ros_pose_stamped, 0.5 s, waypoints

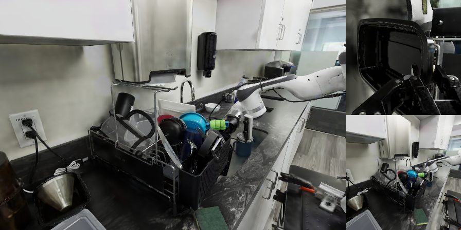R 470 -103 196, 4 96 -27, 4 27 96, 28. Camera 246 559 570, 55 -76 -34, -81 -58 -1
pose: {position: {x: 0.4705, y: -0.1035, z: 0.1957}, orientation: {x: 0.028, y: 0.798, z: 0.602, w: 0.002}}
gripper: {position: 0.0276}

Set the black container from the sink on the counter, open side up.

pose: {position: {x: 0.4699, y: -0.1119, z: 0.2222}, orientation: {x: 0.026, y: 0.798, z: 0.603, w: 0.001}}
gripper: {position: 0.0001}
